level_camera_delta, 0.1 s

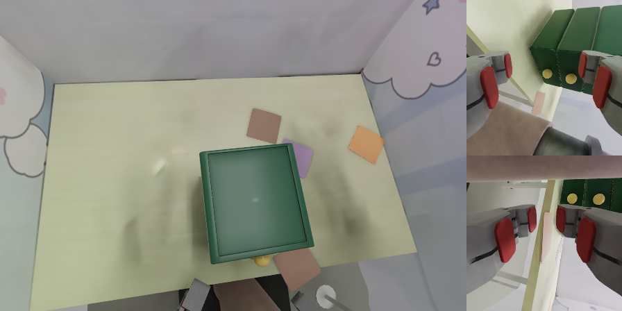R 238 618 -194, -64 27 72, -17 -96 21, 39. L -17 538 -149, 41 44 80, 20 -90 39, 106. Camera 629, 11 95 28, 99 -12 0

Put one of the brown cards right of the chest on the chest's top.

R497501510502501501499 L501502497499500500499
